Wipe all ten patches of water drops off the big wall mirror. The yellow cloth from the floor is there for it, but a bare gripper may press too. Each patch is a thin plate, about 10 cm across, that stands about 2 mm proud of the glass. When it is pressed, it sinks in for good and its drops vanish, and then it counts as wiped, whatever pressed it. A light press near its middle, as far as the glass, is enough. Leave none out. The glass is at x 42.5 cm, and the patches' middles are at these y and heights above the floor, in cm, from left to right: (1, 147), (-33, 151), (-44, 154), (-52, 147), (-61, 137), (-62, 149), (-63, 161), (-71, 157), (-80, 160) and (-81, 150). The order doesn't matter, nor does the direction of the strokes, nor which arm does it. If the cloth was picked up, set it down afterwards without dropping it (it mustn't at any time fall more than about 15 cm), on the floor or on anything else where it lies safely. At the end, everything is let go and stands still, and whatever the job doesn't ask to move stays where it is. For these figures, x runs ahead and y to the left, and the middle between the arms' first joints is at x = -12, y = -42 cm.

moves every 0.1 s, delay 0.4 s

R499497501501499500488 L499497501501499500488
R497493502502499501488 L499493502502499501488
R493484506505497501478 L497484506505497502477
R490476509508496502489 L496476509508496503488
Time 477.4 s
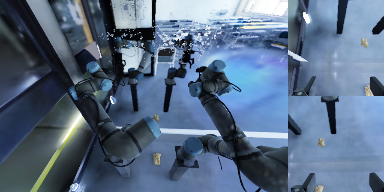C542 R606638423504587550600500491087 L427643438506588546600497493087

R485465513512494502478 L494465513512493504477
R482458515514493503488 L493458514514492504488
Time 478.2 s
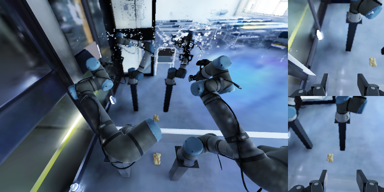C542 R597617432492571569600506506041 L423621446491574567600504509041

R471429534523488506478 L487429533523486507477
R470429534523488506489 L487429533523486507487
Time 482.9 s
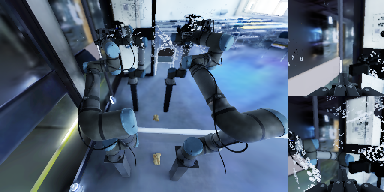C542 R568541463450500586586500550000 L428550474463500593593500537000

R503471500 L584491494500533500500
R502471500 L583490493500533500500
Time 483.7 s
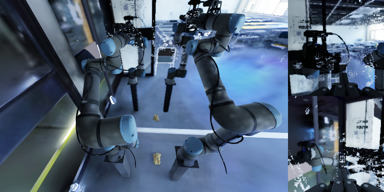C542 R570521463450500586586500550000 L486543470540500592592500460000

R500499506 L504499505
R500500504 L502500504
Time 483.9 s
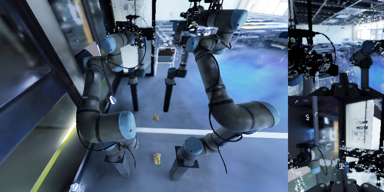C542 R570519463450500586586500550000 L492543470548500588588500452000

hold
hold
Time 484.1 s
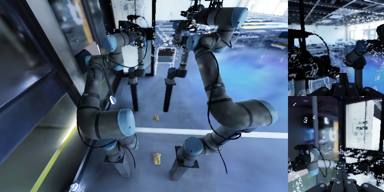C542 R570517465450500586586500550000 L497542472553500585585500447000

hold
hold
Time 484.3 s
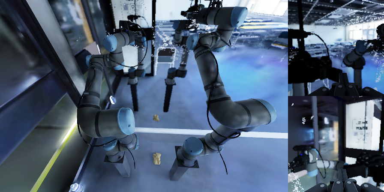C542 R570517465450500586586500550000 L498542472553500585585500447000

hold
R500500501
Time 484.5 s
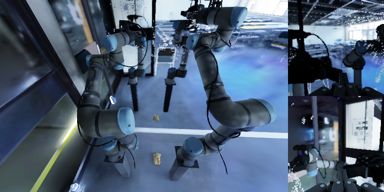C542 R570517465449500586586500551000 L498542472554500584584500447000

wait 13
R507504496 L508498496
R513507491 L517496490
R527515489 L537490488
R536518489 L550486489
R543521495 L559483495
R541520499 L556486500
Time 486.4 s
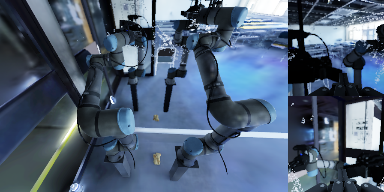C542 R571518465450500586586500550000 L499542472553500585585500447000

R529514505 L540490505
R518510507 L524495506
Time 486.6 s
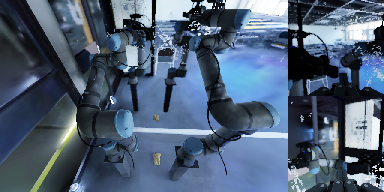C542 R578521463450500586586500550000 L509539469553500585585500447000

R505503506 L508499506
R502501503 L503500504
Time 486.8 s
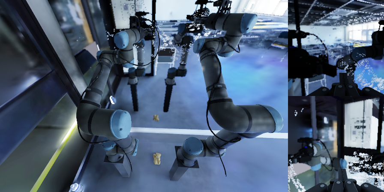C542 R586525462450500586586500550000 L519536469553500585585500447000

hold
hold
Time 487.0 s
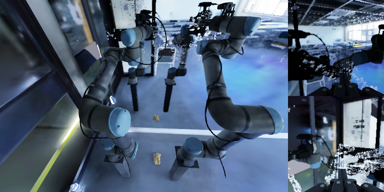C542 R589527463450500586586500550000 L524535469553500585585500447000

hold
hold
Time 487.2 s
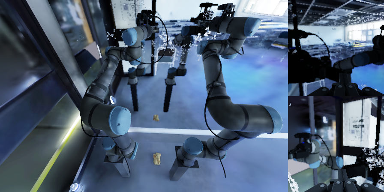C542 R590527464450500586586500550000 L525535470553500585585500447000

R507498495 L505506496
R514495491 L512512491
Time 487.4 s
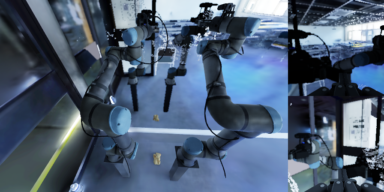C542 R590527464450500586586500550000 L525534470554500584584500446000

R531489489 L527525488
R541485491 L536531489
R548484496 L542537495
R546485500 L541537501
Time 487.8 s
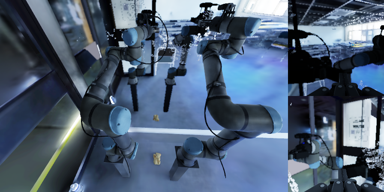C542 R591527463450500586586500550000 L526536470553500585585500447000

R532489504 L529526505
R520493506 L518516506
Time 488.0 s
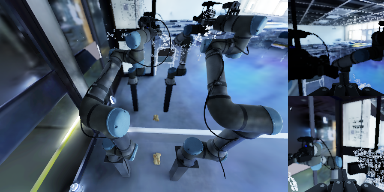C542 R599524461450500586586500550000 L533542467553500585585500447000

R506498505 L506505506
R503499503 L503502503
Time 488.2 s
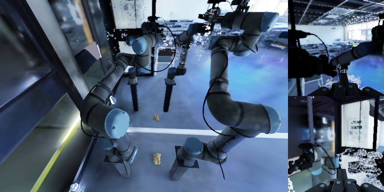C542 R607521461450500586586500550000 L540548467553500585585500447000

hold
hold
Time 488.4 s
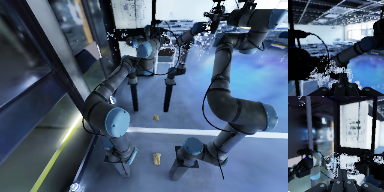C542 R612520462450500586586500550000 L544552468553500585585500447000

hold
hold
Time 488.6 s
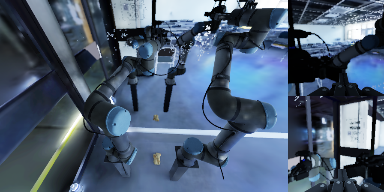C542 R613520462450500586586500550000 L545552468553500585585500447000

R501508496 L507508496
R501516491 L514516490
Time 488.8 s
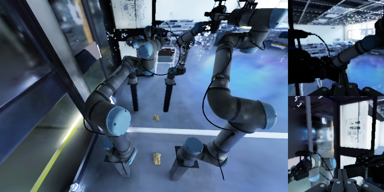C542 R612520462450500586586500550000 L545552468553500585585500447000

R503535490 L531535488
R503545491 L542547490
R505553498 L549554496
R505550501 L547551500
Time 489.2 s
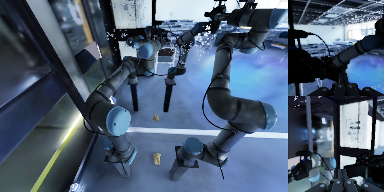C542 R613522462450500586586500550000 L547554467553500585585500447000

R504535505 L533536504
R502521505 L520523506
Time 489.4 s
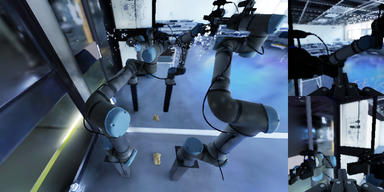C542 R613530460450500586586500550000 L554562465553500585585500447000

R501506504 L506507505
R501504504 L503502503
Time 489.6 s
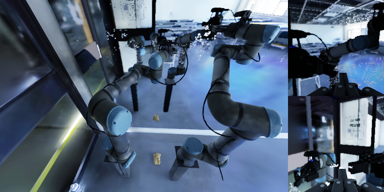C542 R614539460450500586586500550000 L562571465553500585585500447000

hold
hold
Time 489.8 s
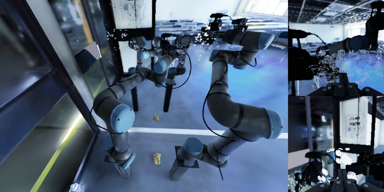C542 R615543461450500586586500550000 L566576466553500585585500447000

hold
hold
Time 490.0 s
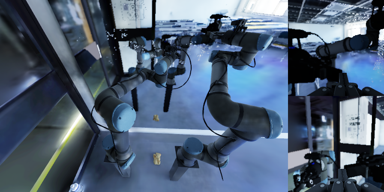C542 R615545462449500586586500551000 L567577467553500585585500447000

R501500497 L500500497
R501500493 L498500494
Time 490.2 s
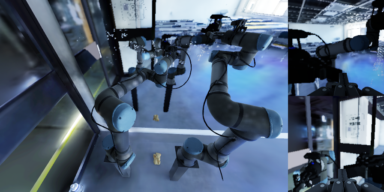C542 R615545462449500586586500551000 L567577467553500585585500447000

R504500484500500500535 L495500485500500500535
R505500476500500500535 L492498477500501500535
R507500470500500500540 L491498470500501500540
R507500468500500500540 L490498468500500500540
R507500468500500500540 L490499467500500500540
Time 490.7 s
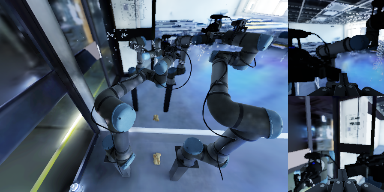C542 R615545461450500586586500550001 L567578466553500585585500447000

R507500468500500500540 L490498468500500500540
R507500469500500500532 L490498470500500499538
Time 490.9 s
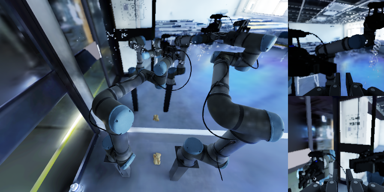C542 R616545457450500586586500550023 L566578462554500584584500446019

R507499470500500500519 L491498471500500499525
R505500478500500500506 L493499478500500500514
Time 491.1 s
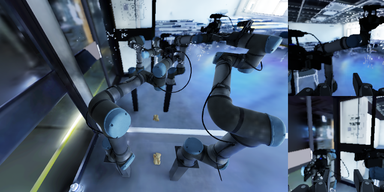C542 R618545451450500586586500550049 L564578456554500584584500446043

R503500485 L495498484
R501500493 L498499493
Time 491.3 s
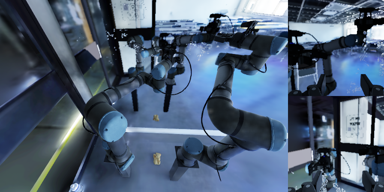C542 R619545444450500586586500550082 L562577449554500584584500446074

R500500496 L499499496
hold
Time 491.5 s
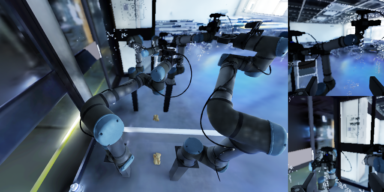C542 R620545441450500586586500550088 L560577446554500584584500446086

hold
hold
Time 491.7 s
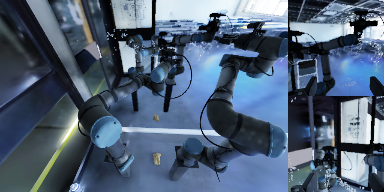C542 R621545438450500586586500550088 L560577443554501584584500446087

hold
hold
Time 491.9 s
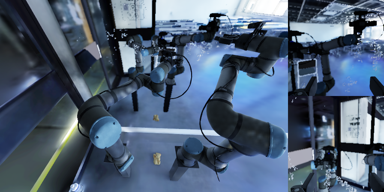C542 R621545438450500586586500550088 L560577443554501584584500446087

hold
hold
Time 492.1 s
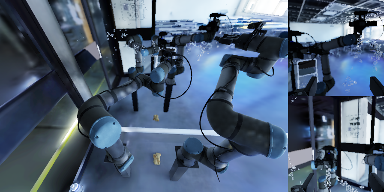C542 R621545438450500586586500550088 L560577443554500584584500446087

hold
hold
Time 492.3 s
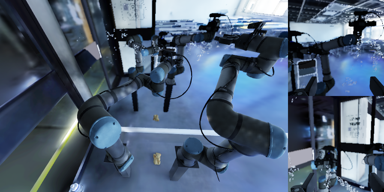C542 R621545438450500586586500550088 L560577443554500584584500446087

hold
hold
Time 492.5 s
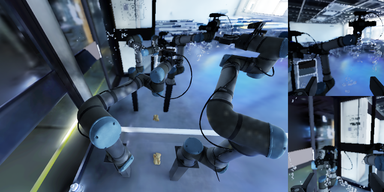C542 R621545438450500586586500550088 L560577443554500584584500446087

hold
hold
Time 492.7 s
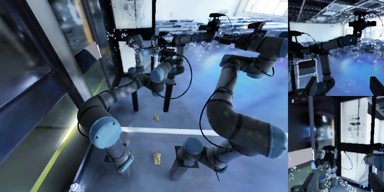C542 R621545438450500586586500550088 L560577443554500584584500446087

hold
hold
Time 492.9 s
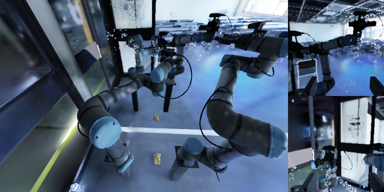C542 R621545438450500586586500550088 L560577443554500584584500446087

done
